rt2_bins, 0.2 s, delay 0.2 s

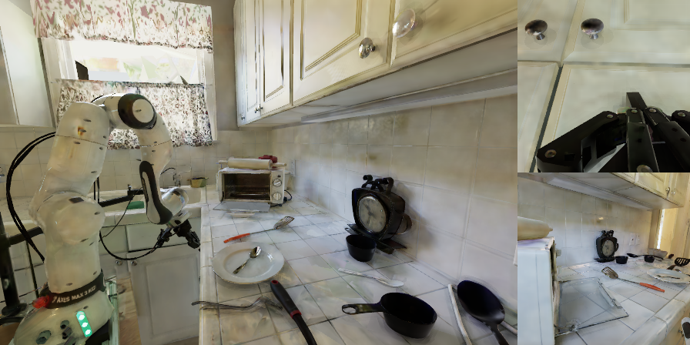R 414 197 -141, 49 -25 -84, 35 93 -8, 0. Camera 130 -728 368, 55 82 -15, 83 -56 -2

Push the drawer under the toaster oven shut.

0 125 129 130 128 128 128 255
